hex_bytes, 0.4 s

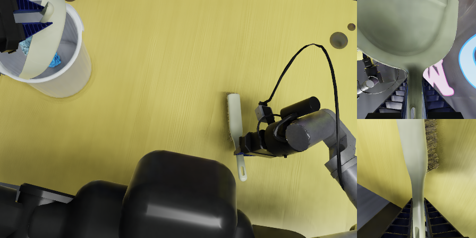R 173 1206 139, -49 87 -3, 87 49 -7, 22. L -273 819 374, 64 68 34, -22 -27 94, 26. Camera 1300, 0 98 19, 100 0 0

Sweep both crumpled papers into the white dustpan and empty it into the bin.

800800800800800800FFF82885A73E8146AB758FFF
